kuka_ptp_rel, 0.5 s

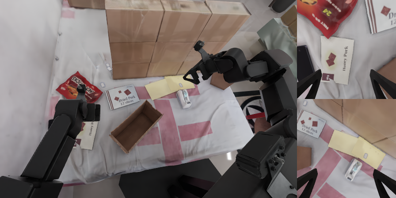R joints -73 56 70 -137 -63 -66 89, 481 -222 272, 46 9 -88, 20 -98 0, 99. L joints 68 -51 -78 97 77 16 -75, 585 249 132, 17 -10 -98, -49 -87 1, 84. Torso joints 220. Base. Camera 338 208 711, 27 -37 -89, -56 -81 17

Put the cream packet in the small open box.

L: PTP_REL {A1 -2.59, A2 -0.61, A3 -4.08, A4 -6.19, A5 -0.31, A6 -5.81, A7 2.99}
L: GRIP(84.8)
